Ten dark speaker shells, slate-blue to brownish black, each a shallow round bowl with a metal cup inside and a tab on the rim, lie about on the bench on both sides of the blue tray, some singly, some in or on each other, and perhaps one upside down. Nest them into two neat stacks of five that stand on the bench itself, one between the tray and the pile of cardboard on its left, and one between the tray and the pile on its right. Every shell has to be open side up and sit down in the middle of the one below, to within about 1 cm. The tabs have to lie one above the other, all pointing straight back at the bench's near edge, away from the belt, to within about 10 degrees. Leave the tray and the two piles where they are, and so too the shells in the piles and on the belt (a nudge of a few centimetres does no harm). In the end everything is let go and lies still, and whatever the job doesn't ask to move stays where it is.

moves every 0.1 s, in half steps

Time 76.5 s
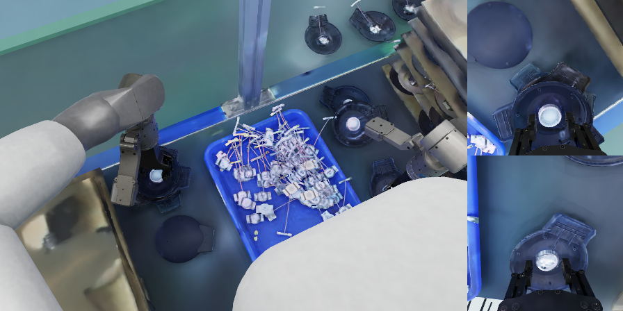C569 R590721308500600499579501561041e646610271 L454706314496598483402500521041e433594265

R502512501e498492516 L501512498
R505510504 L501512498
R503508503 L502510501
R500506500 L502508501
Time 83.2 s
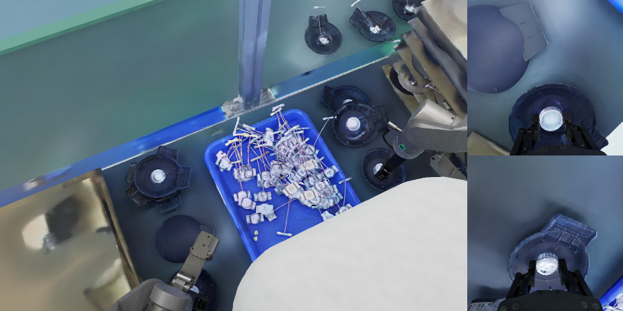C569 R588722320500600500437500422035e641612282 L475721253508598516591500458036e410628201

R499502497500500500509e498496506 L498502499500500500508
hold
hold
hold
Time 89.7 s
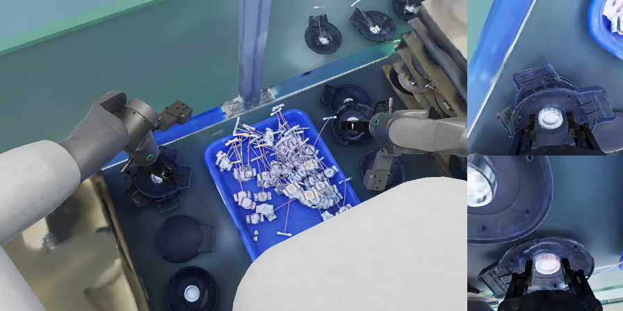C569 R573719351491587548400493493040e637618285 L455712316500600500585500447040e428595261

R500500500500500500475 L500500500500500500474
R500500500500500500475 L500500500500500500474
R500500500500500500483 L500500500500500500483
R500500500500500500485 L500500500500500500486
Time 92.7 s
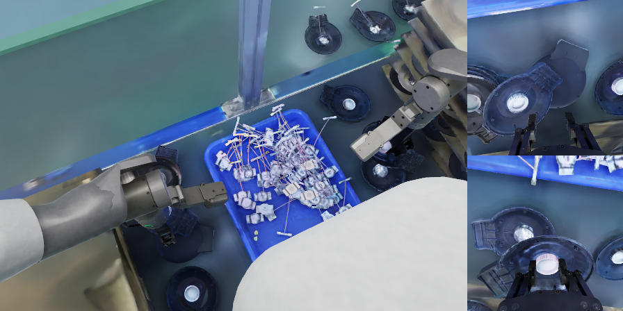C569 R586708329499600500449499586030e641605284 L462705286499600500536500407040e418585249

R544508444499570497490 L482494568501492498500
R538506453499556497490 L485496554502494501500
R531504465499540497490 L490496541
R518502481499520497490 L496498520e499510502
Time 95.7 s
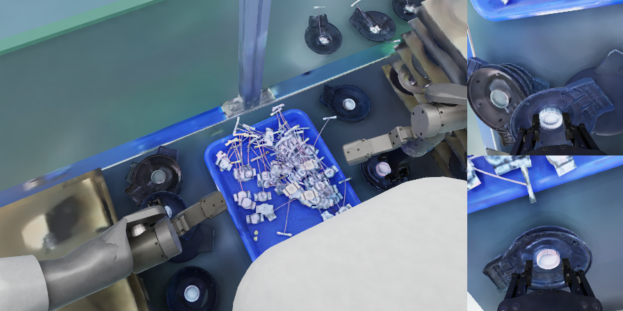C569 R587716320498600499483501599040e642604282 L460713293493593535538535415031e411602239

R466428499496502522500 L501452496452500490490
R442414505493504538500 L495440519450500491490
R422408501489504554500 L490442520450500491490
R421406503486504557500 L495468502474508496490
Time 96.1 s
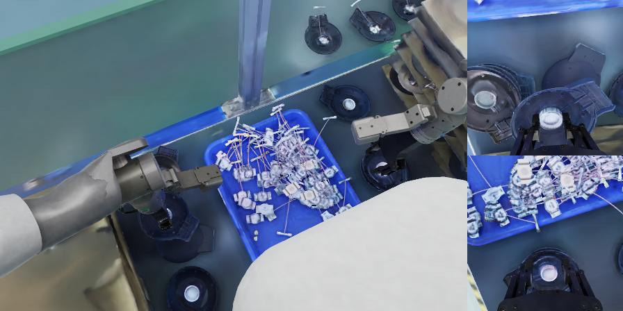C569 R572698318466594491485504599040e644592280 L461703292501600501539500408031e416589247

R423408504482504555500 L497490490497514501490
R421408503481504555500 L515508441500524500490e485506479
R419406503480502557500 L524508423500534500490e480510475
R419406503476502555500 L532512409496536499490
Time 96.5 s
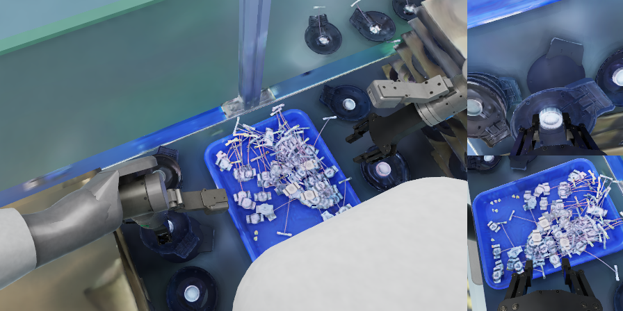C569 R555679317432570479483513598040e644591279 L464704282500600501520501402031e415587245

R416408501474502554500 L531512411498536499490
R414408500472500555500 L526512412498536499490
R413408498470496555500 L526510412498536499490e487518480
R413408498468496554500 L526510413498538499490e485528479
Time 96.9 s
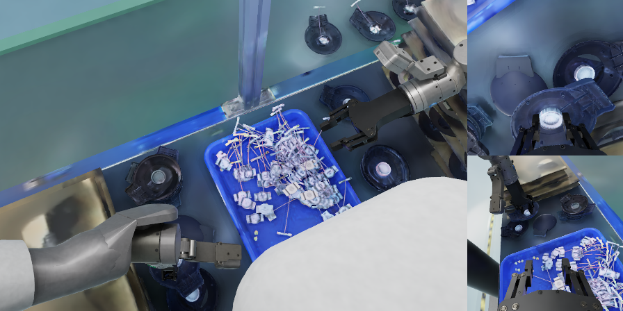C569 R538660316412533467475527593040e642603283 L468707266500600501493501400031e413588243

R413404498468496554500 L532512409496536499490
R432424499474496544500 L525510426498528499490
R448444501481496531500e470566512 L516506442498522499490e494520493
R473472502490498515500e483540506 L508502469498510499490e492518488
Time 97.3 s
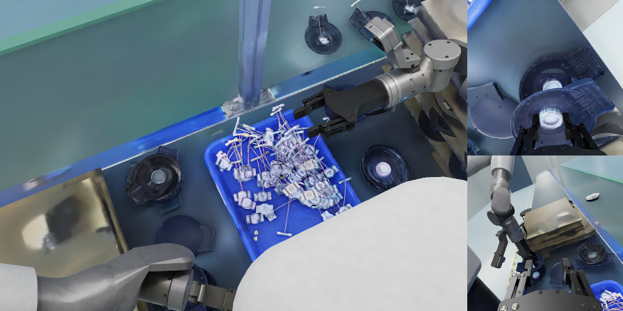C569 R525646316408502461464533587040e637616287 L472709253500600500475500403031e412592242

R489490500495498507500 L504500484
hold
hold
hold
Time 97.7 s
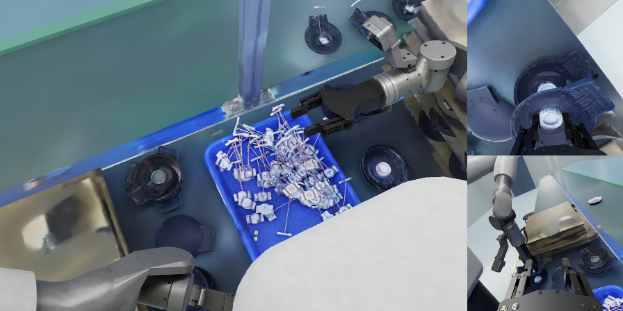C569 R525645316408500460463534586040e636618287 L473709252501600499475499403031e412593242

hold
L511522500
L518544498502502501490
L517550494
L510542496e503556499
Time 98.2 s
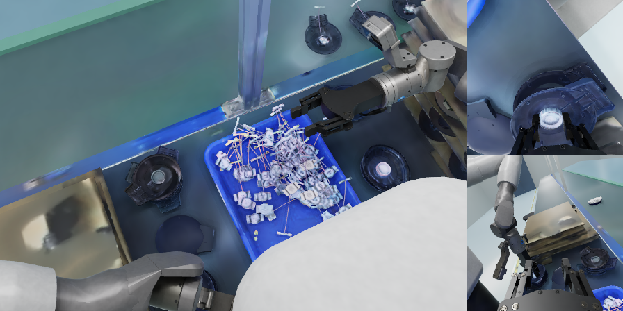C569 R525645316408500460463534586040e636618287 L476716252500600501474501404031e414600244

L504530500e496546488
L502520494
L501510498500498500514
L497504501499500502510
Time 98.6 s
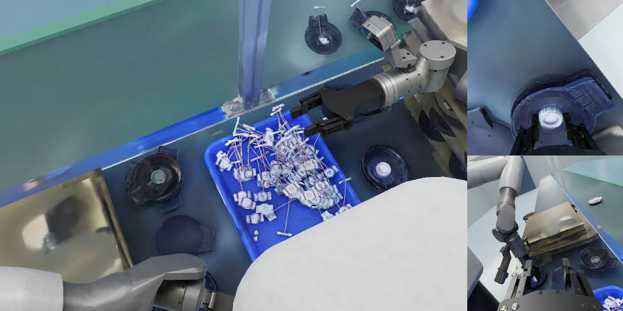C569 R525645316408500460463534586040e636618287 L476719251501600500474500403036e413605243

L499502502500500500508
hold
hold
hold
L499486502
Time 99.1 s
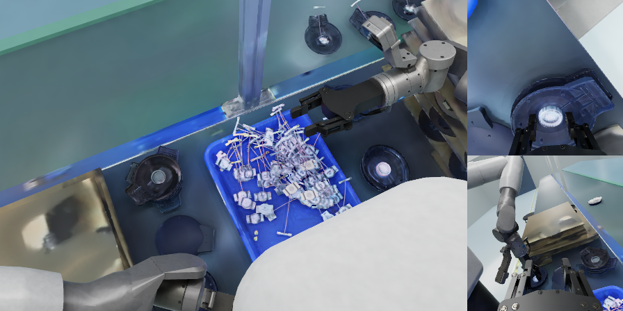C569 R525645316408500460463534586040e636618287 L476719252500600500474500403040e413605243

L500472500
L503464519500496500500e492492488
L508462535499492502500e495498491
L517476571502486501524
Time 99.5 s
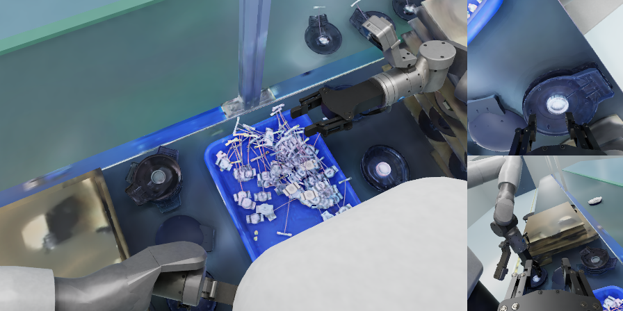C569 R525645316408500460463534586040e636618287 L477713256500600499478499402045e413604242

L522492591501480498524
L523498604503480499515
L522500601502480501500
L520500581502484501500
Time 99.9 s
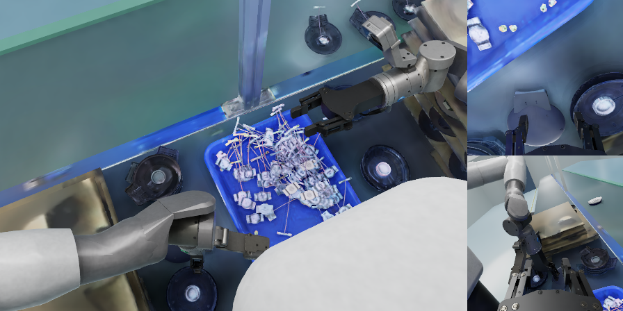C569 R525645316408500460463534586040e636618287 L481712275500600500491500400064e418606249

L514500562500486500500
L506500528500492500500
L502500512
hold
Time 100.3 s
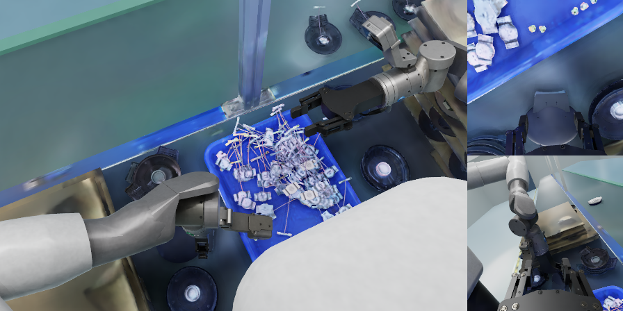C569 R525645316408500460463534586040e636618287 L483712281500600501496501400064e420608252

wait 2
L500528496497504501500
L500554494497506501500
L499556491
L498542493
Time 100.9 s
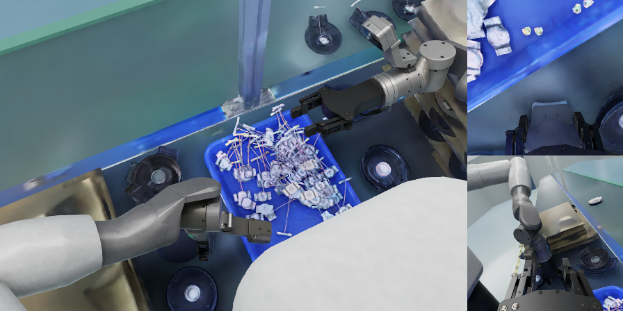C569 R525645316408500460463534586040e636618287 L483720281500600500494500400064e422612253

L499528497
L499518497
L499510497500502500460
L499504497500502500460
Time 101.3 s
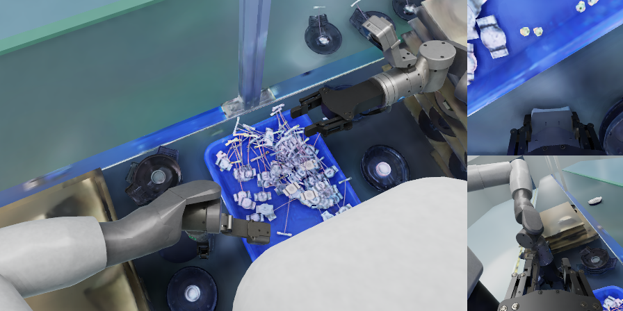C569 R525645316408500460463534586040e636618287 L483723281500600500493500400047e423614253

L499502497500500500468
L499502497500500500479
L501502498500500500479
L501502498498500499479
L501476498
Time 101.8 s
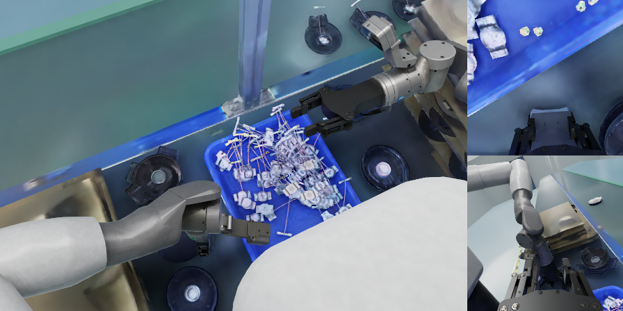C569 R525645316408500460463534586040e636618287 L483723280500600499493499400042e422613253

L499450497
L499420504
L500404506
L513402516503500488490
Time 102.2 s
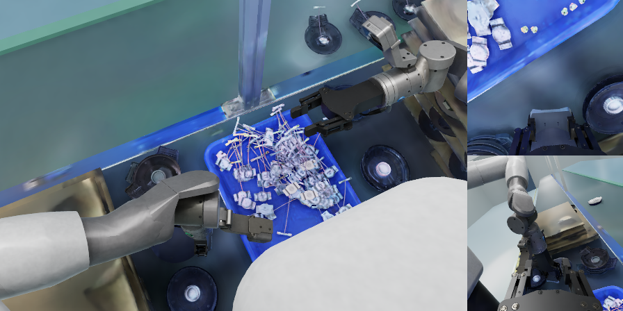C569 R525645316408500460463534586040e636618287 L483708280502600498493498400042e419605250

L525406523503500475490
L542396536506500453490
L557384546508500436490e447476417
L557380553515498430490
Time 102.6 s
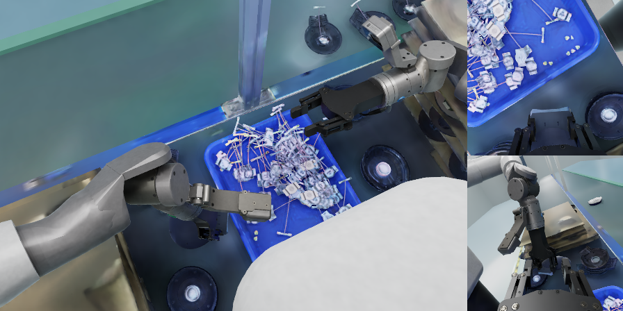C569 R525645316408500460463534586040e636618287 L494686286538593501493504400042e410599238

L555382552518498432490
L554382549524494434490
L556382550528492434490
L557384546532492435490
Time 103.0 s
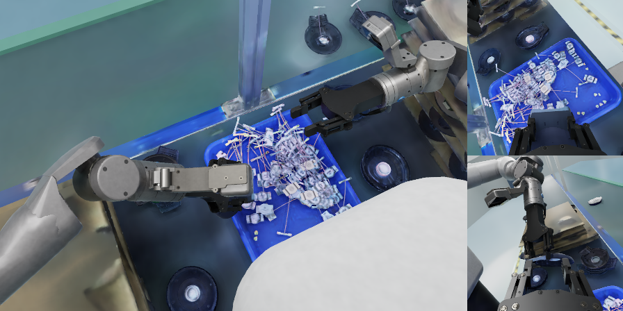C569 R525645316408500460463534586040e636618287 L506662296576562517502524403042e405602224

L556386544536490437490
L557386540541486441490e500550468
L558386538542486442490e506556485
L549408528534488453490
